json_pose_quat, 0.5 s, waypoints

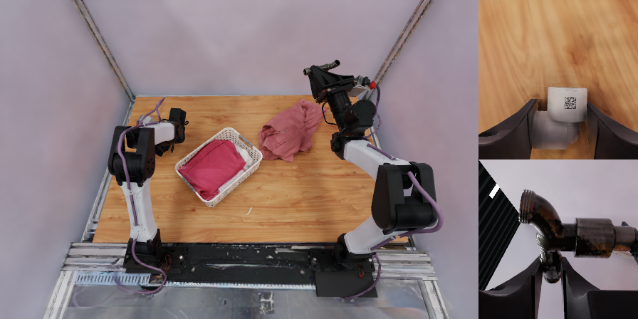R 468 -193 386, 85 34 40, 38 12 -91, 19. L 442 393 24, 24 82 -52, 96 -28 0, 49. Camera -115 12 855, 51 2 -86, 2 -100 -2
{"right": {"position": [0.468, -0.193, 0.386], "rotation": [0.686, -0.456, 0.300, -0.480], "gripper": 0.019}, "left": {"position": [0.442, 0.393, 0.024], "rotation": [0.292, -0.698, -0.524, -0.390], "gripper": 0.049}}

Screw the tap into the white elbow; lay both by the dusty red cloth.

{"right": {"position": [0.467, -0.193, 0.375], "rotation": [0.686, -0.456, 0.302, -0.480], "gripper": 0.000}, "left": {"position": [0.443, 0.391, 0.079], "rotation": [0.286, -0.700, -0.527, -0.388], "gripper": 0.008}}
